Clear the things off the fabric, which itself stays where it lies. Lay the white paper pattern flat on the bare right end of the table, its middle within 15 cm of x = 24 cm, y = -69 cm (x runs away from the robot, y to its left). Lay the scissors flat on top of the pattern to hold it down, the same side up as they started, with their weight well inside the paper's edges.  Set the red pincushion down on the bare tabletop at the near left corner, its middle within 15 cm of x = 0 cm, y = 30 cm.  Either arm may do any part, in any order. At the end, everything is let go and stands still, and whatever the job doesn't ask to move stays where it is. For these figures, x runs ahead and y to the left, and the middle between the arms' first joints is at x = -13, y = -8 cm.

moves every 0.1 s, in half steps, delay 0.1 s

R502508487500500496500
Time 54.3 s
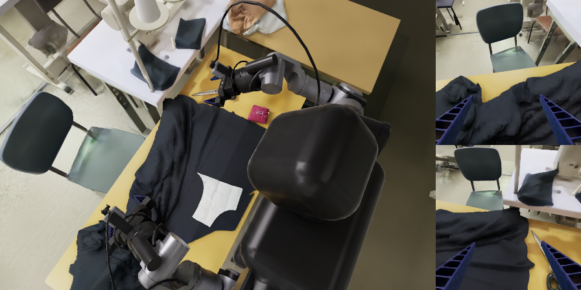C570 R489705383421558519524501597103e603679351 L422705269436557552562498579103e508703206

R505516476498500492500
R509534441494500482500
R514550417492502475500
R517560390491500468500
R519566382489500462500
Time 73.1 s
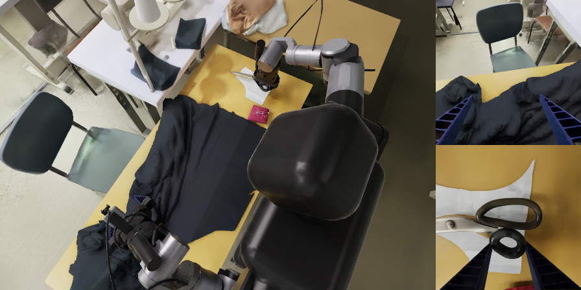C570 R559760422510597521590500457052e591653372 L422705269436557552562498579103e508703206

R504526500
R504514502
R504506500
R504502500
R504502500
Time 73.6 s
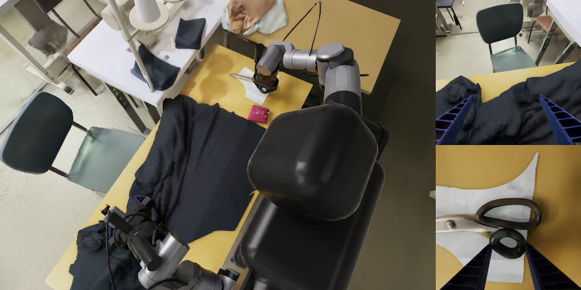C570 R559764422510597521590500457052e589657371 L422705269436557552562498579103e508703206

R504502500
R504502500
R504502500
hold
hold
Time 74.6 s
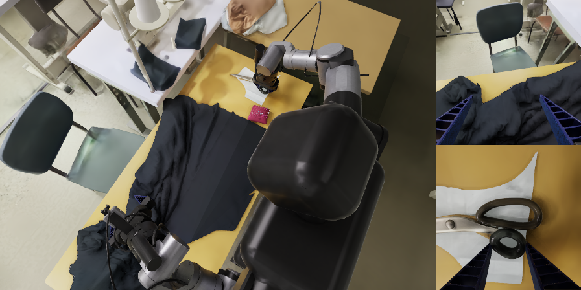C570 R559764422510597521590500457053e590657371 L422705269436557552562498579103e508703206

R500500500500500500519
hold
hold
hold
hold
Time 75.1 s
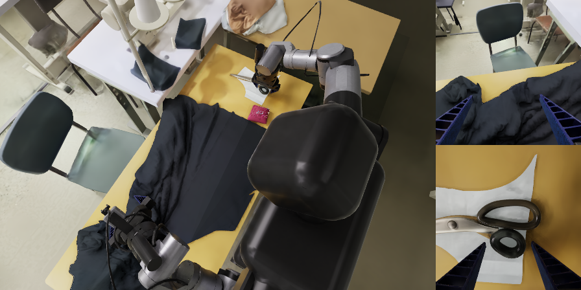C570 R559764422511597522590500457072e590656371 L422705269436557552562498579103e508703206

R499488498
R499476498
R500446500
R501424497
R494418478497496502530
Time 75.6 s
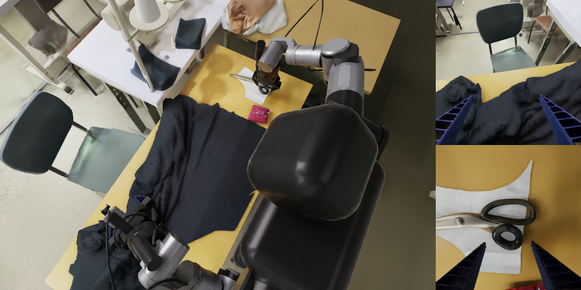C570 R559759422511597521590500457072e592653372 L422705269436557552562498579103e508703206

R489428453490492503530
R481454416484486505518
R476474391481484507500
R474494381479484508500
R476500391481484507500
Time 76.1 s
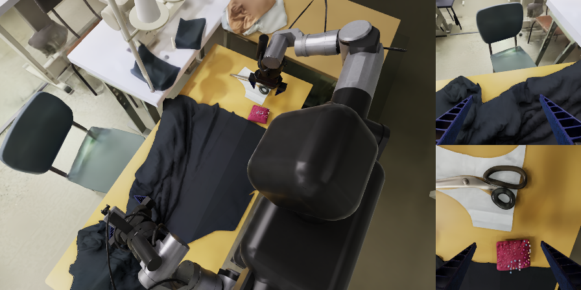C570 R555744404504599510594500465102e599637373 L422705269436557552562498579103e508703206

R479508410484486505500
R483512429489490504500
R492516458493494504500
R498518478e507524496
R502512492e505520497
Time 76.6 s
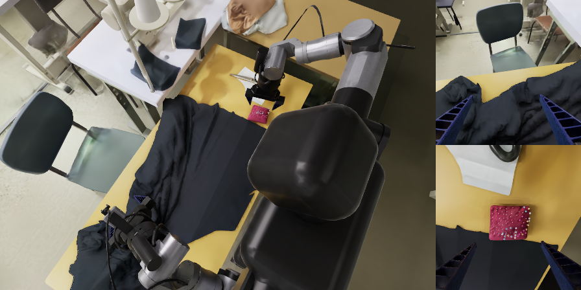C570 R550746386499600500596501474102e600636372 L422705269436557552562498579103e508703206

R498504497
R500500500
hold
R500510500499504498500
R500520500500506500500
R500542500500506500500
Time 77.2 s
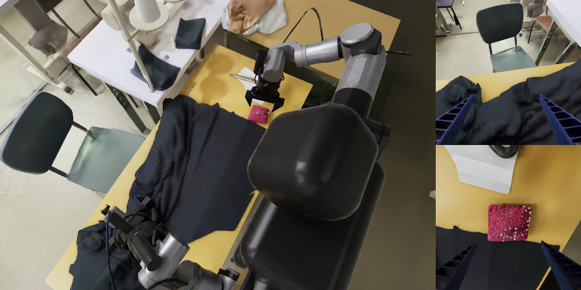C570 R550748386500600500596500472102e601640371 L422705269436557552562498579103e508703206

R503558501
R502558496
R502552499
R500538500
R500526500
